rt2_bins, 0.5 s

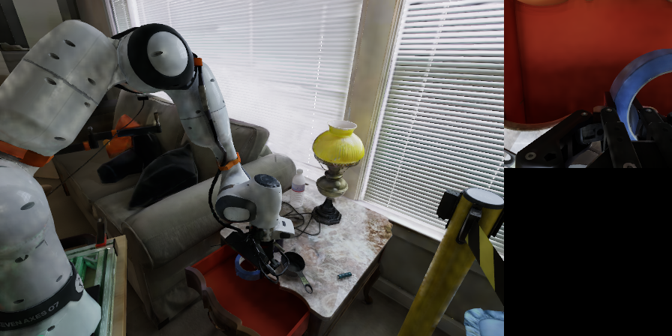R 489 65 63, -3 0 -100, -36 93 1, 17. Camera 236 -437 728, 36 82 -45, 92 -40 0

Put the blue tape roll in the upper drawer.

0 105 165 121 128 128 128 254
